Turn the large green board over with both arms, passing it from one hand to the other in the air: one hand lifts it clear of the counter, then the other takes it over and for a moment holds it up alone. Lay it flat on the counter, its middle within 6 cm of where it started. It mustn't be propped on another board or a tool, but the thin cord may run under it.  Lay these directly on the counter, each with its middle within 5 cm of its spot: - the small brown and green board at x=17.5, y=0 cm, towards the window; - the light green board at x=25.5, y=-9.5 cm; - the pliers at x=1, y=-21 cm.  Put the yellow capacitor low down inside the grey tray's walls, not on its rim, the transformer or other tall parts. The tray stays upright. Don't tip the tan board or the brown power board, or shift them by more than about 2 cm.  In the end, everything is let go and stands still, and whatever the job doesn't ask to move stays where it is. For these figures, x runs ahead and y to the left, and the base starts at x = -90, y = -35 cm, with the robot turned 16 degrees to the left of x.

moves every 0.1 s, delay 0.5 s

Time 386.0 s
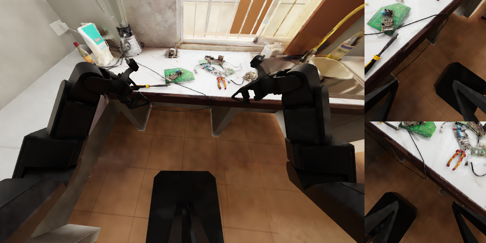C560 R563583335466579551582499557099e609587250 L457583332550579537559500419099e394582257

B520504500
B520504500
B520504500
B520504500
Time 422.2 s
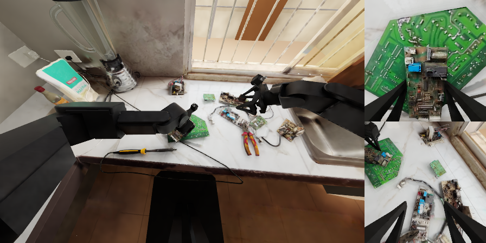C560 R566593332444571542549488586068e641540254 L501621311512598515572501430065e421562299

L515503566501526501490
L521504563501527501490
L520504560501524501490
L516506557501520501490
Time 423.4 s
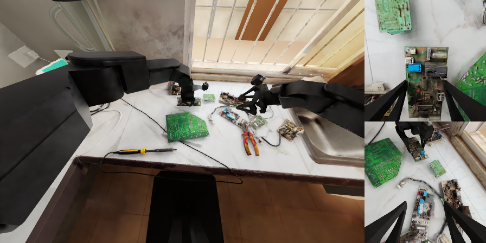C560 R566593332444571542549488586068e641540254 L510621355519598502498502400065e445539315

L515497494499503497490
L515497495
L511498495
L506499496
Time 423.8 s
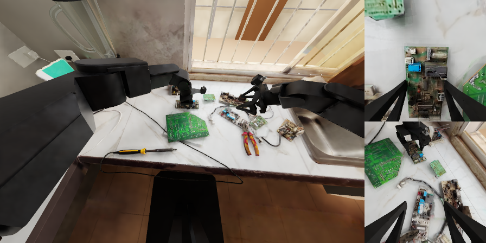C560 R566593332444571542549488586068e641540254 L510624353518598500499500400065e446542314

L502500497
L502500497
L502499498
L501499499
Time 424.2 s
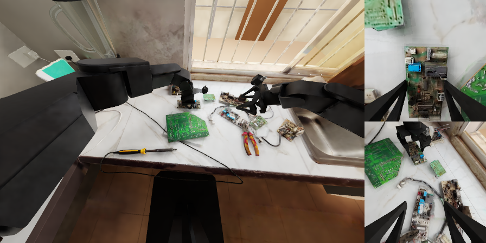C560 R566593332444571542549488586068e641540254 L513623353520598500498500400065e447542314

L501498499
L501499500
hold
hold
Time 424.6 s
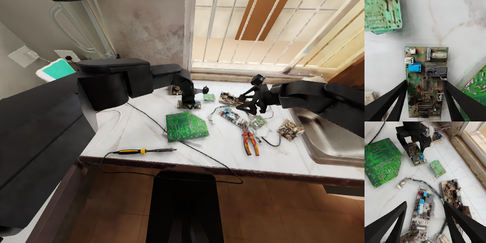C560 R566593332444571542549488586068e641540254 L513623352520598499498500400065e447542314

hold
hold
hold
hold
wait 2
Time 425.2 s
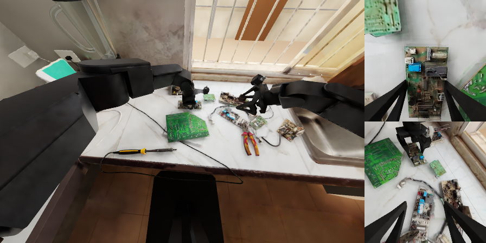C560 R566593332444571542549488586068e641540254 L514623352521598499497500400065e447542314

hold
hold
L500499500500500501522
L500499500500500501522
L500499499500500500516
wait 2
L498499500
L498499500
L498485501
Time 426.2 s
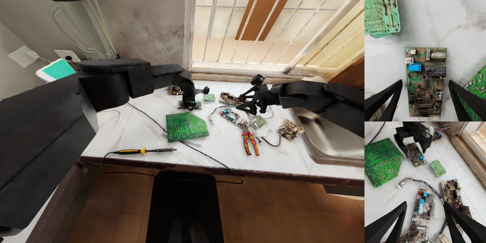C560 R566593332444571542549488586068e641540254 L514623352521598499497500400085e447542314

L498471501
L499460497506504496500
L489454499512508494500
L480464488517515491500
L480475480522518488500
L482480468520520487506e439505477
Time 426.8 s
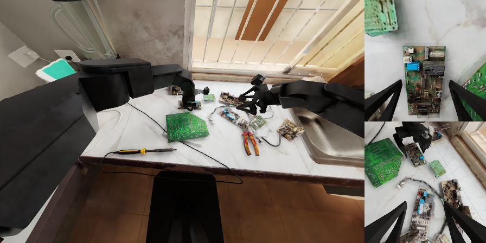C560 R566593332444571542549488586068e641540254 L515621350519598497496498400085e444541314

L483483464519521487506
L484488461518521488506
L482487463519520488500
L482484465519519488500
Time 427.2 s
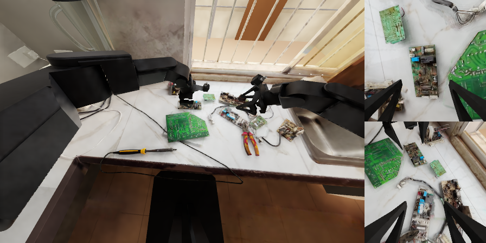C560 R566593332444571542549488586068e641540254 L510609348531593517480524405085e430538311

L479487464518519489500
R489505490498493494496 L480488464519519489505
R480511481495485487500 L478491464518518490505
R464512475495478484491 L478498463517519490506
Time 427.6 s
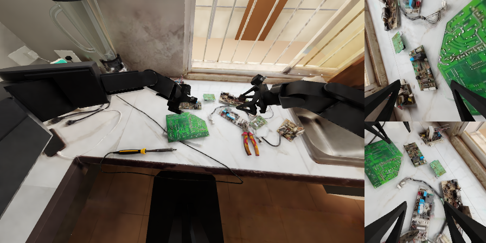C560 R566593332444571542549488586068e641540254 L504603338554578532461557428092e409540301

R453515471494475483493 L477501466517518490500e471507463
R452516468492474483490 L476509469510510495500e477507467
R454516468492474483494 L475514472503504498500
R458516471492475484492 L480512475503502499500
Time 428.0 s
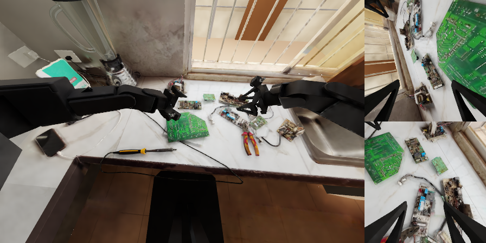C560 R566595329449579535541487590064e639541258 L499596327576554535457583464095e394542289

R461518472492476485495 L479519476
R475523484496487492500 L481525473
R487528494499496499500 L481524475
R502522499 L486515486
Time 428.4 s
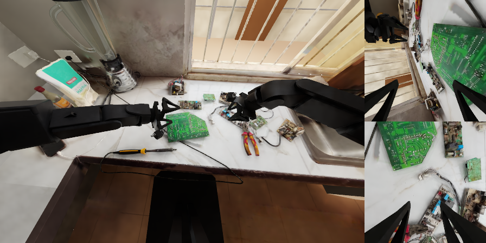C560 R552604317468594510506491599051e631545271 L491598315588539528462592489098e385545277

R503512497497502499500 L489509495498499502500
R500503498 L493502501
R500503498 L492502502
R500503499 L492503502
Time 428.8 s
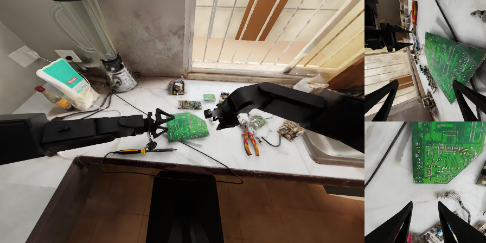C560 R540611311479598500482496598046e621550283 L486605306588538528464593490098e382546272

R500503498 L492503502
R500502498 L493502502
R499502498 L496501501
hold
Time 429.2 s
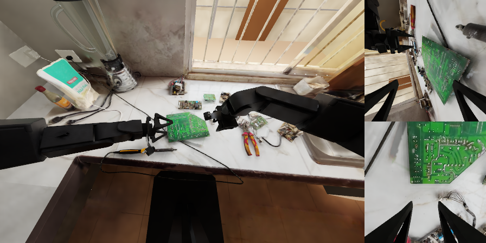C560 R541614310480598499484498599046e621552282 L486606305588538527463592489098e381547270

hold
R498499499
R498499499
R498499499
hold
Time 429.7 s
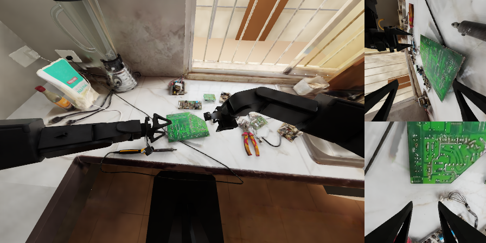C560 R542614310480598498485499599046e621552282 L484607305588539528462592488098e381546270

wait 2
R499501501 L499501502
R498504502 L498503504
R498505503 L498504505
R499506503 L499504504
R499506504 L501504503
R499505504 L502504502
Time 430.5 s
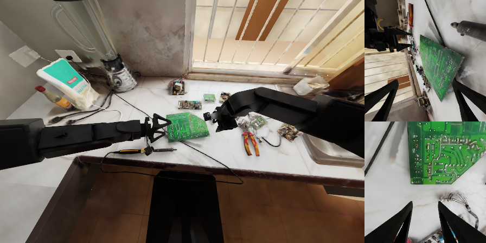C560 R541615310479598498484499599046e620552283 L484607305588540528462592488098e381546270

R498505504 L504505500
R499506505 L505505498
R499506504e496498505 L506506497
R500503502e497496504 L507507495
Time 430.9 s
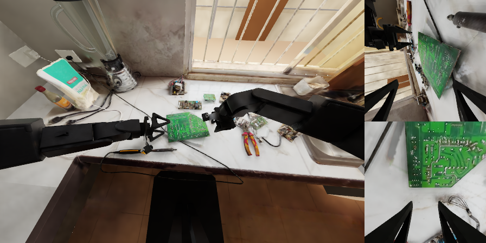C560 R540617311479598498484499599046e619554283 L482609307587540529462592488098e381546270

R502499504 L509508495
R501495507 L510508495499502498500
R501495507 L511508495499502498500
R501495508 L511510495
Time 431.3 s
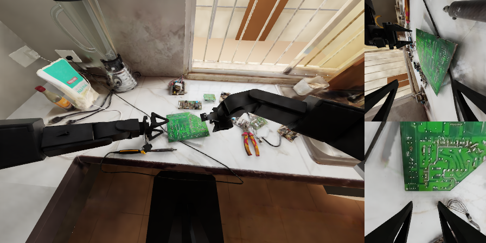C560 R538619311478598497484500599046e618555284 L480611309586541530461591488098e381547270

R500500500500500500500 L500500500500500500500
R500500500
L500499500
L502498499
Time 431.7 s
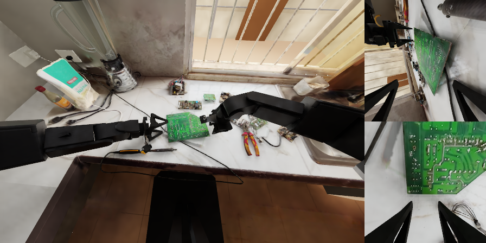C560 R538621310479598496484501599046e617555284 L480612309587539530462592489098e381547270

L502497499
L502496499
L502495499
L501495499
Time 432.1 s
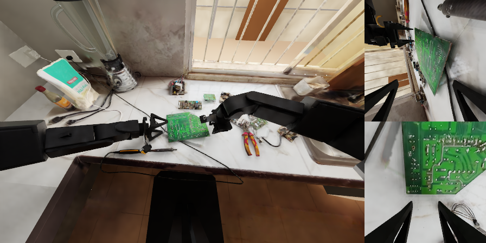C560 R538621310479598496484501599046e617555285 L480612309587539530463592489098e381548269

L501495499
L501495499
R498500502501500500500 L501495500
R496502504 L501495500
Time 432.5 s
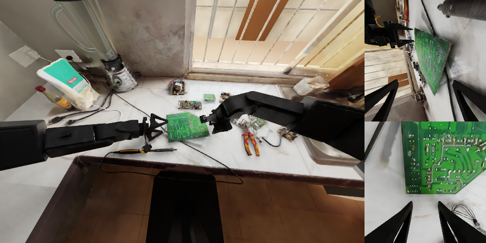C560 R538621310479598496484501599046e617555285 L480612309587539530462592489098e381548269

R496503504502499499500 L501495500
R496503503 L501495500
R495502500 L502495500
R494501500 L502496500
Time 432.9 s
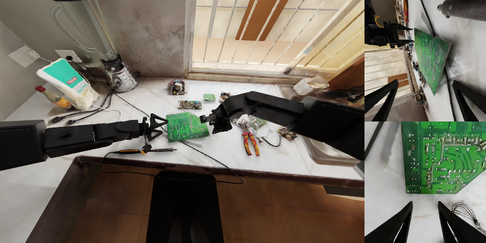C560 R538621310479598496484501599046e617555285 L479612309587540530462592489098e381547269

R494500500 L502496500
R494500499 L502497500
R494500498 L502497500
R493500498 L502497500
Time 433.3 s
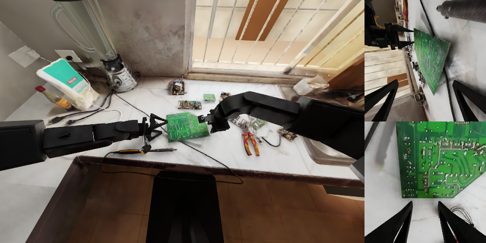C560 R536622312479598497483499599046e615556286 L479612308587540530461591489098e381547269

R492499497 L501498501
R493499497 L501498501
R492499496
R492500496
